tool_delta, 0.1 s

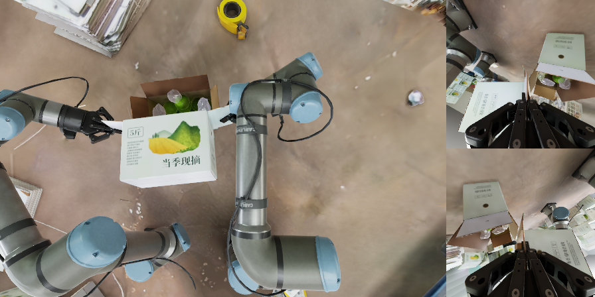R -45 780 98, -76 51 -40, 24 -35 -90, 3. L -398 781 59, 83 51 -23, 4 35 93, 3. Camera 1108, -6 100 0, 100 6 0

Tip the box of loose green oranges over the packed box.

R501495500495499507497 L500505500505499493497
